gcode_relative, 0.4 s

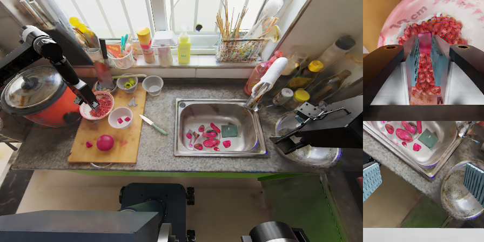R 347 -498 533, 29 -2 -96, 61 -77 21, 84. L 566 239 267, -1 13 -99, 52 85 11, 12. Base. Camera 186 -214 920, 43 1 -90, 2 -100 -1

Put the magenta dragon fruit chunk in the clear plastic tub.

T2 G91 G1 X-26.3 Y-59.2 Z43.0 A-2.7 B-0.6 C13.2 S13.9
